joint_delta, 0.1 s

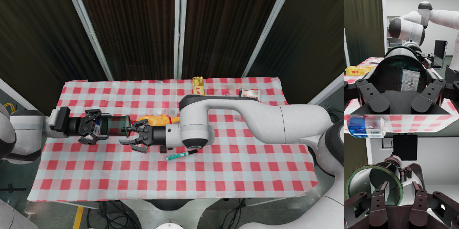R joints -48 72 75 -136 76 156 -30, 395 174 176, -3 100 0, -100 -3 1, 40. L joints 30 29 2 -126 -63 76 113, 433 247 179, 3 -100 0, -100 -3 0, 81. Camera 106 -9 867, 49 1 -87, 2 -100 0

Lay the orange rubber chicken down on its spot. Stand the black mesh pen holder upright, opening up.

R510505501508505505496460 L500500500500500500500460
